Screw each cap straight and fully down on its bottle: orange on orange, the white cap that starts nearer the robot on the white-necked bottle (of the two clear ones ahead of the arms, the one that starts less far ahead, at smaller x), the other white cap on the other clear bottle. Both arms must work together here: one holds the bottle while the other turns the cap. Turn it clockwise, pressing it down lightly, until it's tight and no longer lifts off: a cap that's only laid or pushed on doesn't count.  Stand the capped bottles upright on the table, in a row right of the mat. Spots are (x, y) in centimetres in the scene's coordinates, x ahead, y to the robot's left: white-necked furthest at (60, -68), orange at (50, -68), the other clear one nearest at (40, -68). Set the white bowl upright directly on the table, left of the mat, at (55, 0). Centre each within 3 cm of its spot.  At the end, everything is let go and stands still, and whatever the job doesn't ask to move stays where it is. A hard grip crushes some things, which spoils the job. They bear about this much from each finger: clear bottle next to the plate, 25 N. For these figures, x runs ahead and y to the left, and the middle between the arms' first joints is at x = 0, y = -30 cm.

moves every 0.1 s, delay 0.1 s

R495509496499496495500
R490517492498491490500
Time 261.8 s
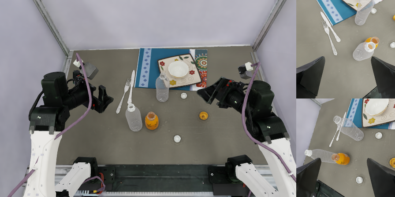C560 R547666354450533580575563521088 L449661352553548570582493443087

R481532485497484482500
R475545481497478475500
R473553478496475470500
R475557477497474468500
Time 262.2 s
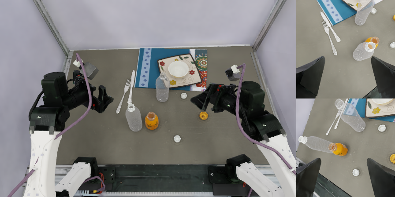C560 R538676349441546567579552534088 L449661352553548570582493443087

R478556478498475467500
R479555478499474466500
R480554479499474466500
R481553480500474467500
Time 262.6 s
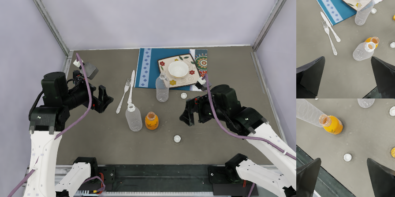C560 R529691342442565549579533551088 L449661352553548570582493443087

R482552481500475468500
R481550482501474469500
R486551487502479475500
R490551492502484481500
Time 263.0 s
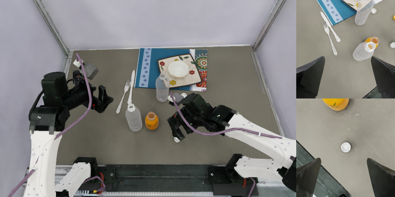C560 R520712333457586528567510573088 L449661352553548570582493443087

R496541500504491491500
R498535504505495496500
R497523506505497500500
R494514507505498502500
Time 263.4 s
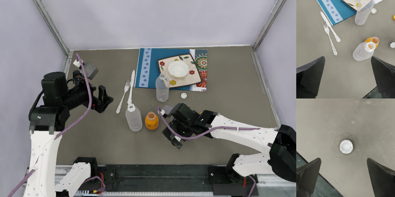C560 R521726331464590525563504578088 L449661352553548570582493443087

R493508507505498502500
R494507506504499501500
R496504504503499501500
R497502503503498500500
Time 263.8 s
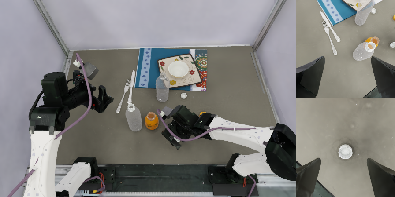C560 R520728332462589526563504578088 L449661352553548570582493443087

R498501502
R499500502
hold
hold
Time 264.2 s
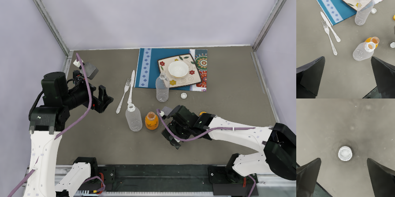C560 R519728332462588527563504578088 L449661352553548570582493443087

hold
R500504501502499499460
R500507501501499499460
R500510501501499500470
R499510501
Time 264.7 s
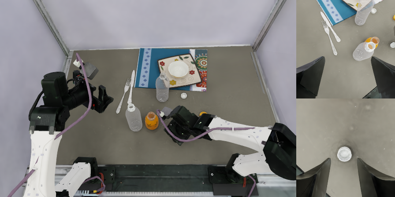C560 R520729333462588527562503578048 L449661352553548570582493443087

R499510501
R498506502
R498506502
R498507502
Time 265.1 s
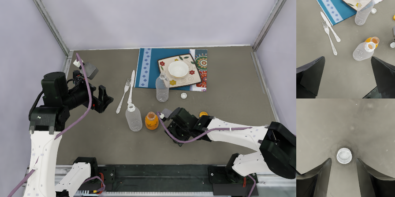C560 R520732332462588528562502579047 L449661352553548570582493443087

R498509502
R499510501
R499508502
R499508502
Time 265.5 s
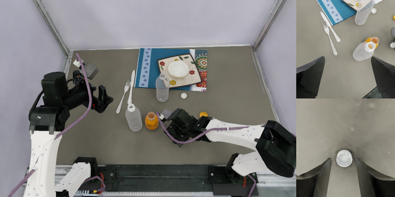C560 R520734332462588527562502579047 L449661352553548570582493443087

R498508502
R499507502
R499508502
R499508502
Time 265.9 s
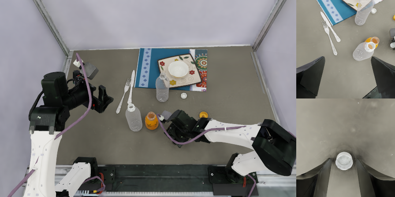C560 R520737332462588527562502579047 L449661352553548570582493443087

R499507502
R499508501
R500510500
R502511499
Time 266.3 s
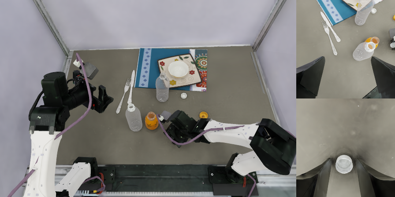C560 R519738333460587529562502579047 L449661352553548570582493443087

R500500500500500500500
R500500500500500500500
hold
hold
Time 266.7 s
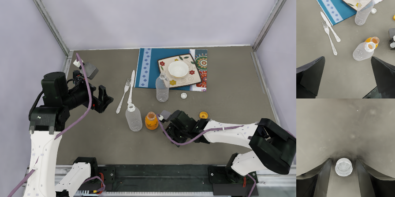C560 R518738334459586530562502579047 L449661352553548570582493443087

R501501499499500499472 L500500500500500500469
R501501499499500499472 L500500500500500500469
R501500499499500499479 L500500500500500500477
R501500499499500499490
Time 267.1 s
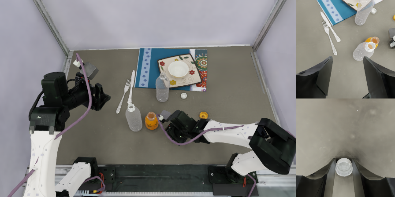C560 R518738334459586530562502579029 L449661352553548570582493443057

R501501499500500499490
R501501499499500499490
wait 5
R501489499
R501478499
R499457503497503505490
R495436508496505511490
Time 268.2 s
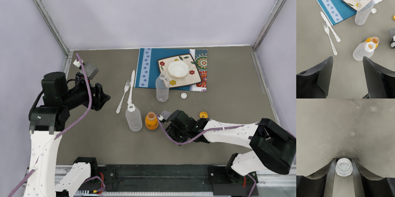C560 R519736333462588528562502579030 L449661352553548570582493443056

R490425516493510522490
R489426519488514529490
R490438516483516532490
R488446511480515534490
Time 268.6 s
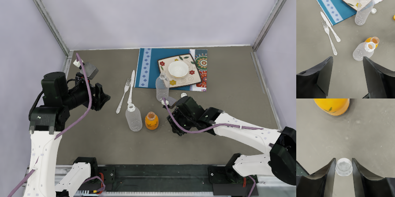C560 R518718340450581530568515572030 L449661352553548570582493443056

R483445510481514536490 L507500501502506497500
R480440512482514539490 L515500503503512495500
R478434517485514541490 L528501505506523490500
R476429521487515542490 L539499508510532486500
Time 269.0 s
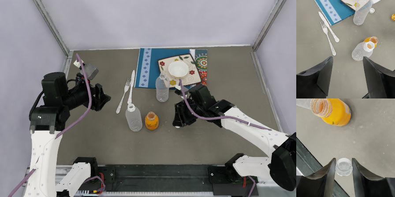C560 R518708344433569525571551549030 L451663352558547567579490439056

R477426522488515542490 L546497510513538483500
R478425522488515542490 L549492510516540481500
R480424522488515542490 L551487508518542480500
R483426522488515542490 L550485506519543479500
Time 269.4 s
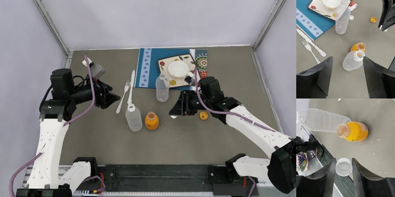C560 R514694352418549531557578527030 L462666357582532548555483418056

R486429520488515542490 L554484503520544479500
R489433519487515541490 L554486501519544478500
R489433519487516541490 L555486497516536482500
R489430521487516541490 L553484494514527487500
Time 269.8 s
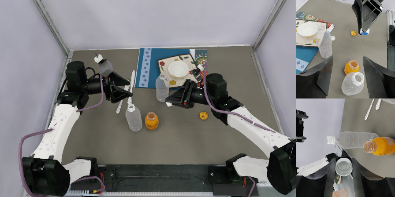C560 R510681358412526540531595506030 L478667361598511517518487403056

R485439518491514534490 L543482492511517492500
R481451514494511527490 L532483492509510495500
R482467508497507518490 L519488496505504497500
R487476506499505512490 L513492500502501498500
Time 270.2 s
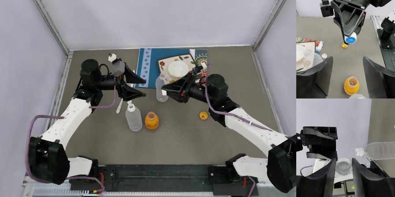C560 R506671362413510548509599495030 L489664358600504503503494400056

R496479505502504508490 L509495502
R499480504503503507490 L506496503
R499480502504502506490 L504496502
R499481501504501505490 L504497502
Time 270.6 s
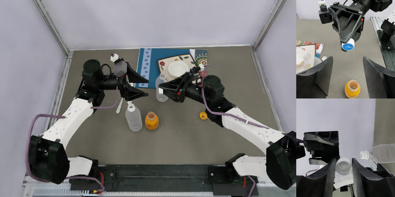C560 R504670363414508551504600491030 L491663358600503503503496400056

R499482500504500505490 L504497501
R499482500505500505490 L504497501
R499482500504500505490 L504497501
R499482500505500505490 L504497501
R499482500504500505490 L504497501
R499482500505500505490 L503497501
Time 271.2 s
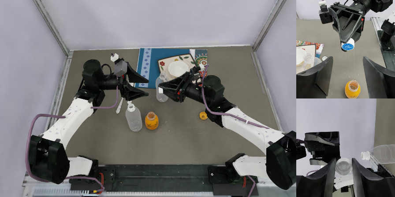C560 R504670363414508551504600491030 L491663359600503503503495400056

R499483500504500504490 L502496501
R499483500505500504490 L501496501
R499483500504500504490 L500496500
R499483500504500504490 L500497500
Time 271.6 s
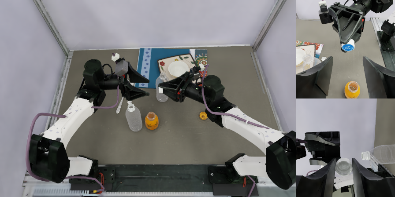C560 R504670363414507551503600491030 L491663359600503503503495400056

R499483500504500504490 L500497500
R499483500504500504490 L500497500
R499483500504500504490 L500497500
R499483500504500504490 L500497500
R499484500504500504490 L500497500
R500486500504500503490 L500498500
R500489500503500502490
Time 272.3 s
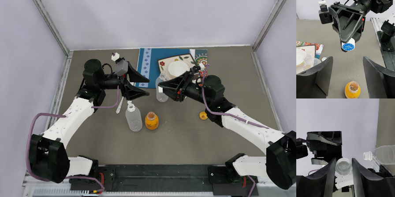C560 R503668363414504551501600493030 L491663359600503503503495400056

R500492500
R500493500
R500493500
R500494500
R500494500
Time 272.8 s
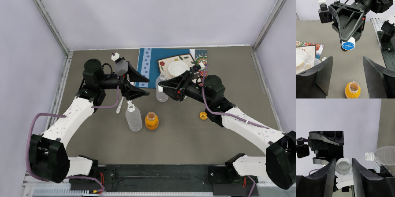C560 R503667363414504551500600493030 L491663359600502503503495400056

R500495500
R501496500
R501496499
R500500500500500500490 L509501500
R500504500499500499490 L519503499
R500504500 L528504500
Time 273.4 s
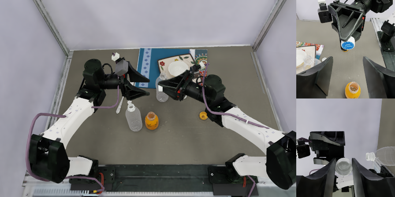C560 R503666363414503551500600494030 L493663358600502501501496400056

R500503500 L531505502
R500503500 L524504505
R500503500 L516501506501497500500
R500503500 L508499506501497499500
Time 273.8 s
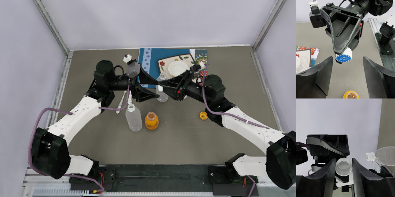C560 R503666363414503551500600494030 L502665357600503500500494400056

R500503500 L503498506
R500503500 L501499505
R500503500 L501500503
R500503500 L501501502
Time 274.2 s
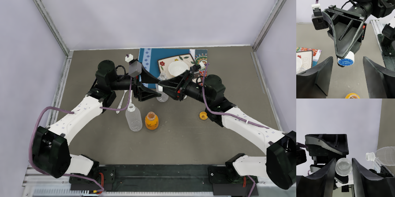C560 R503666363414503551500600494030 L503664358600502501501496400056

R500503500 L500501502
R500503500 L500501502
R500503500 L501501502
R500503500 L501501502
R500502500 L500501502
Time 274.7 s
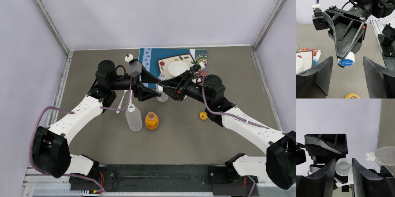C560 R503667363414504551501600493030 L503664358600502501501496400056

L500501502
hold
hold
hold
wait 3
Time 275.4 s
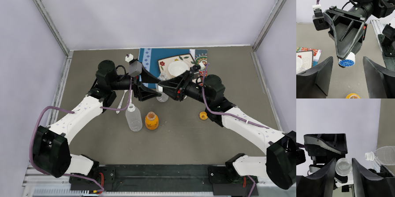C560 R503667363414504551501600493030 L503664358600502501502496400056

hold
hold
R500501500 L500500500500500500462
L500500499500500500462
L500500499500500500472
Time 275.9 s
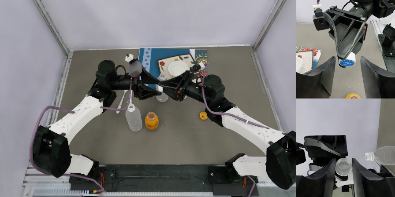C560 R503667363414504551501600493030 L503664359600502502502496400029

L500500499500500500490
L500500499500501500490
L500500499500501500490
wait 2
R500501500499500499540
R500501500500500499540
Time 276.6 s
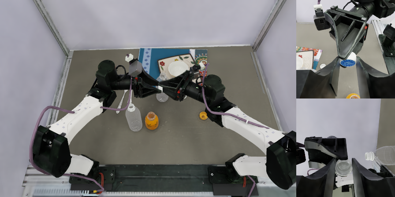C560 R503667363414504551501600493033 L503664359600502502502496400029

R500501500500500500540
R500501500500500500521
R500500500500500500517
R500500500500500500508
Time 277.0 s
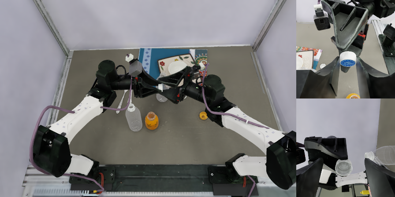C560 R503667363414505551501600492086 L503664359600502502502496400029

hold
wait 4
R511500500
R522500500
R527504496503502494500 L494496500495497497490
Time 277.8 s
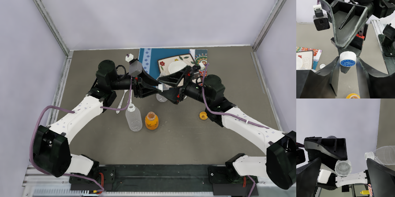C560 R504667364414505551501600493086 L503664359600502502502496400029

R528509489506504488500 L488492500490494494490
R507520476511506478500 L479485501481490489490
R489533471514509471500 L472482500473486485490
R476546471515513464500 L469473498470484481490
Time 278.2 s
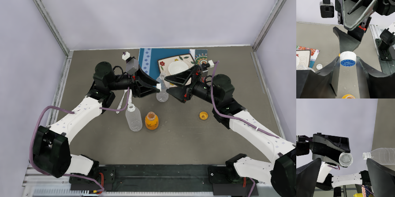C560 R508664359418507556512599505086 L499663359600497507506481402029

R475553476516517460500 L470465498469482479490
R482554485518523459500 L471461500468482478490
R487549490521525459500 L472461502466481478490
R488543494522526459500 L472464505464480478490
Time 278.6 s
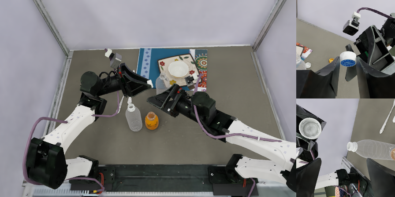C560 R496674347425521562540590518086 L491654359596485523514457411029

R488537496524527459500 L473468507462480478490
R488527496526527461500 L473473509460480478490
R489521495527526463500 L473479512458480479490
R490520494526526464500 L473480515457479479490
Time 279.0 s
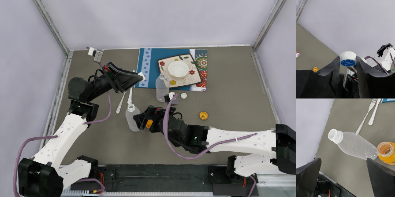C560 R483688338448531580576559527086 L483641358586475545514427433029

R491519493526525464500 L472478515457479479490
R490520491526524463500 L470475515459478479490
R491522489526523462500 L469477514459478479490
R498528500521520469500 L469480513459479480490
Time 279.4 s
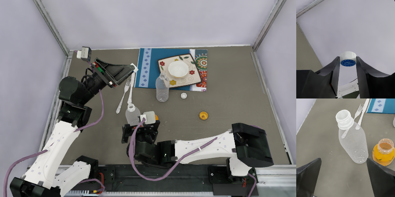C560 R472696331471524593594525523086 L476630359572479566506407464029

R506533512517516476500 L469484514458479480490
R515527520512512484500 L470487512458479481490
R514517520508509491500 L470489511458479481490
R515512518505507495500 L471493511457480481490
